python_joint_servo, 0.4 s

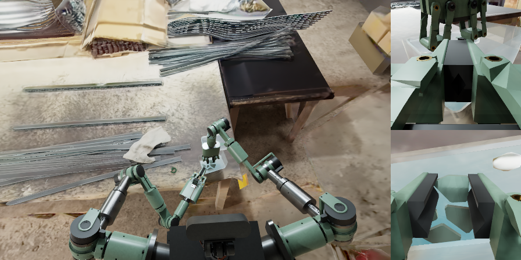R joints 157 -103 -100 -44 14 107 29, 501 -53 19, -1 -1 -100, 9 -100 1, 24. L joints 24 92 49 -99 27 104 -138, 415 -3 79, 85 -51 -12, -51 -86 1, 0. Camera -117 48 1321, 55 -1 -84, -6 -100 -2
right.servo_j([2.742, -1.796, -1.744, -0.774, 0.239, 1.863, 0.505])
right.gripper.move(0.024)
left.servo_j([0.421, 1.613, 0.851, -1.732, 0.468, 1.820, -2.417])
left.gripper.move(0.000)

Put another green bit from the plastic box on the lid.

right.servo_j([2.740, -1.795, -1.745, -0.779, 0.239, 1.863, 0.506])
right.gripper.move(0.018)
left.servo_j([0.416, 1.610, 0.848, -1.744, 0.459, 1.811, -2.409])
